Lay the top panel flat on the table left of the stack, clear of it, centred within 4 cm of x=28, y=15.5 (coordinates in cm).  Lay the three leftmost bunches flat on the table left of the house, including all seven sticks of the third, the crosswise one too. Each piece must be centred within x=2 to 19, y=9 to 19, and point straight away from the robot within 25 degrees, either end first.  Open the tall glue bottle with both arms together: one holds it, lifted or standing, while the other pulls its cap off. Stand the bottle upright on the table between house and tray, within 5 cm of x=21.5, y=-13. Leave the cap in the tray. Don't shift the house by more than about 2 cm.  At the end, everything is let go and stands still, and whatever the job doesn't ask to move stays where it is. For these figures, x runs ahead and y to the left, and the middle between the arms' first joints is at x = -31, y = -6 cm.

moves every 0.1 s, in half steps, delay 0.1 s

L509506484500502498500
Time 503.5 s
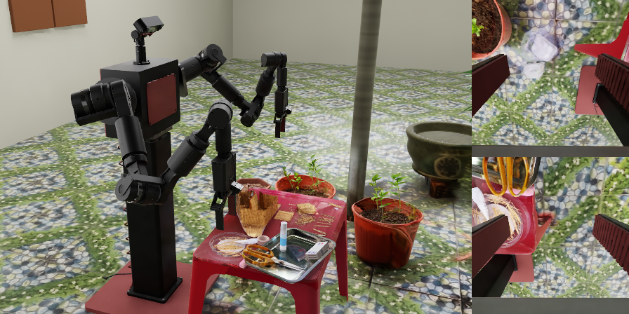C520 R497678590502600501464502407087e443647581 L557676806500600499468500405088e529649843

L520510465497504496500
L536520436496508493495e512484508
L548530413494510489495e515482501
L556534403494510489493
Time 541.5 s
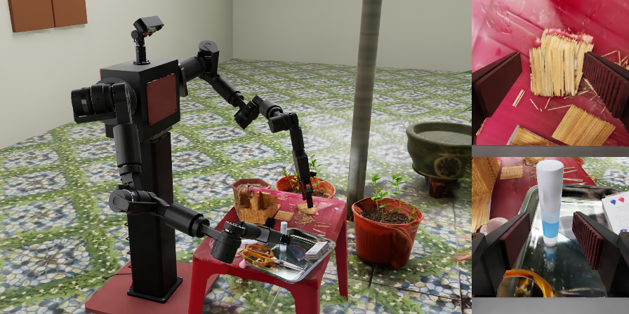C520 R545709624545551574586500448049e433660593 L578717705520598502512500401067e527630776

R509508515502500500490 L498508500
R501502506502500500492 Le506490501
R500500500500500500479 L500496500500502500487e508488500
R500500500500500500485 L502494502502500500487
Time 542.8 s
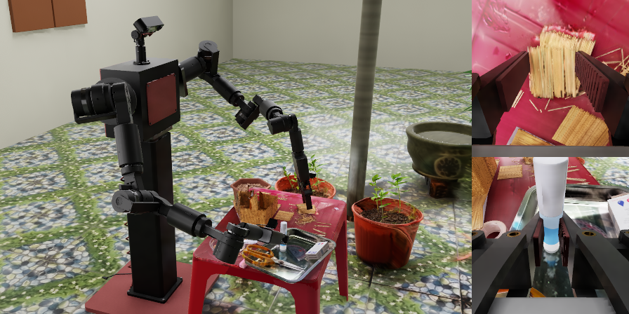C520 R546710626545550574586500448014e434660594 L578717705521598503511500401050e528629777

R500462500 L500468500
R500454498 L502472500
R502462498 L502484500e511486502
R502474500 L502494500e509488502
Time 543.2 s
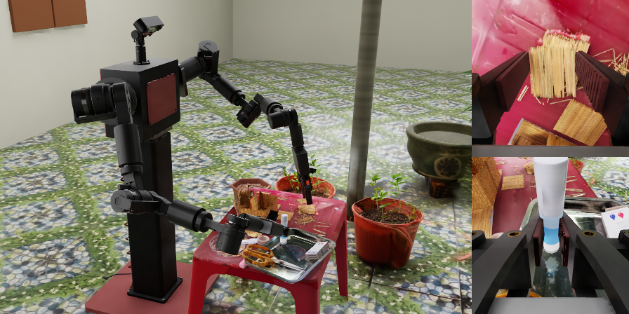C520 R546702626545550574586500448014e434660594 L577711705520598503512500401050e529628777

R500488500
R500496500
hold
hold
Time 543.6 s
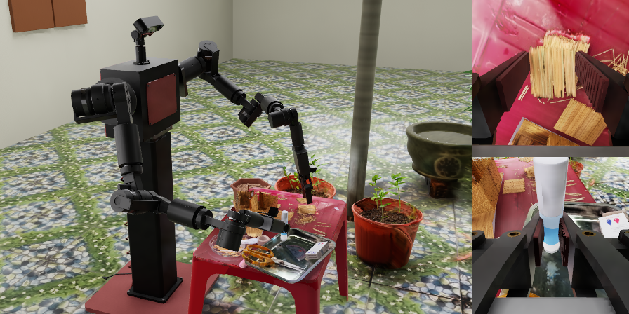C520 R547700626545550574586500448014e434660594 L578711706521598503511500401050e531627779

R499498516500498500490 L505502513500508500500
R501500535 L512504528500516502500
R502500561500494500504 L521506545500524502500
R502500581500490500500 L527506556500528500500
R502498589500490498500 L529508562500530500500
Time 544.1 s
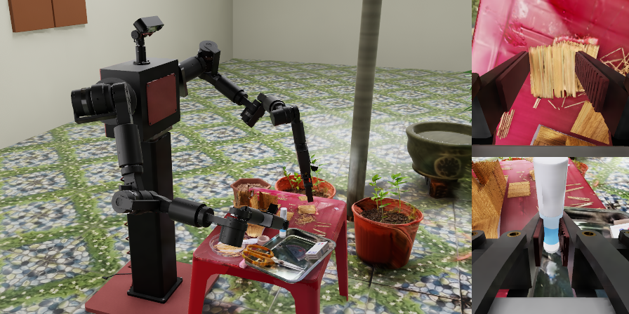C520 R546700637542550576588500452014e434661597 L581711712521598499494500400050e534630788

R502498591500490498490 L527510562500530500500
R502500591500490500490 L523514553500526500500
R504500591500490500504 L519518543500522500500
R502504583500492500490 L512524528500510500500
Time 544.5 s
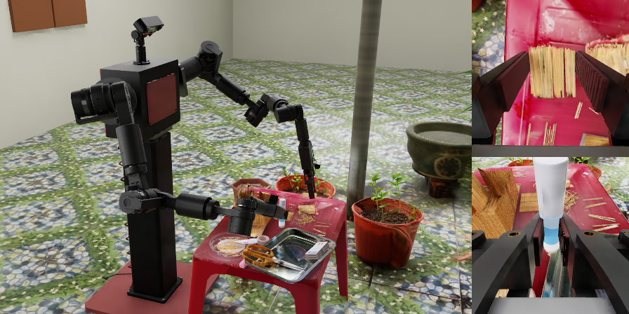C520 R547700655536550578591500458014e437663604 L586714723520598495473501404050e538634800

R503510575500492500495 L507530517
R501530547500494500495 L504528509
R500544520500498500495 L501526506
R499542506 L500514502
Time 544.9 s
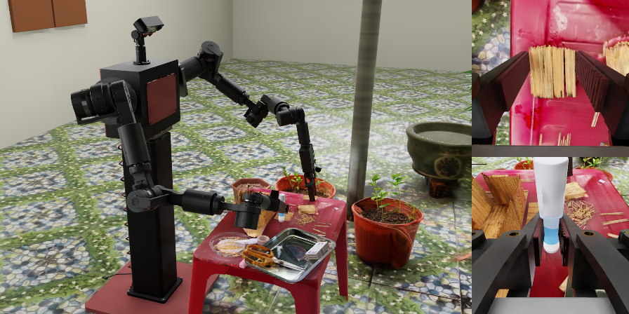C520 R548703665534550580592499461014e439663609 L587719725519598494473500404050e538635804

R498536502 L498506500
R500524500
R500516502
R500508502
